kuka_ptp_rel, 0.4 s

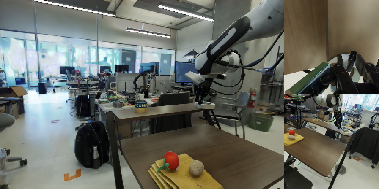R joints 4 63 -20 -63 17 147 74, 852 -134 174, 36 -14 -92, 93 5 36, 28. Camera 237 499 341, 91 -39 -17, -39 -92 3

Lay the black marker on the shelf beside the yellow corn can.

PTP_REL {A1 -0.04, A2 -0.04, A3 0.04, A4 0.09, A5 -0.23, A6 -0.09, A7 0.30}
GRIP(0.0)
